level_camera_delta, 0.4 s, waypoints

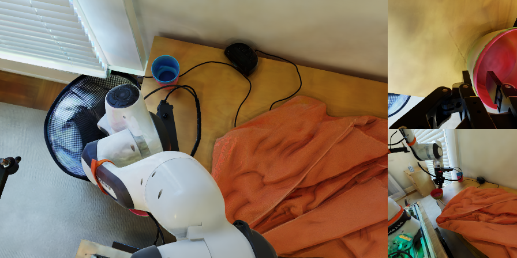R -136 1267 184, 3 95 -30, 13 -30 -94, 25. Camera 1338, 0 97 23, 100 0 0

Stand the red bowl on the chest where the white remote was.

R499507500500501499501
